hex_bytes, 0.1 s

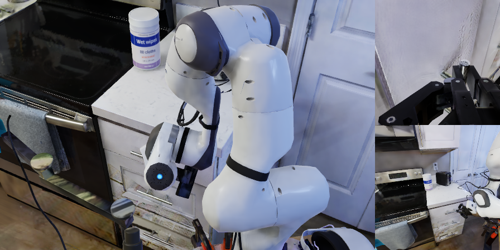R -71 972 898, -2 67 74, -31 70 -64, 12. Camera 840, 1 66 75, 100 -1 0

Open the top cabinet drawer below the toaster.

7B98DF74A7B77DC81EFFE
